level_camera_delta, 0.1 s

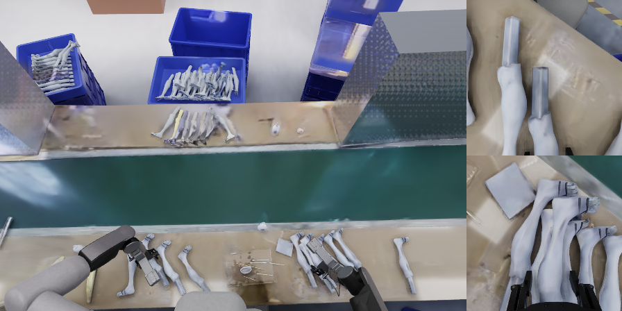R 364 1251 189, -11 93 34, 80 -11 58, 51. L -346 1286 199, 9 99 -11, -79 0 -61, 49. Camera 1309, 1 87 49, 100 -1 0

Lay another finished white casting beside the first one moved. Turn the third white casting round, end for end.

R500500500500500500501 L499500501500500500501
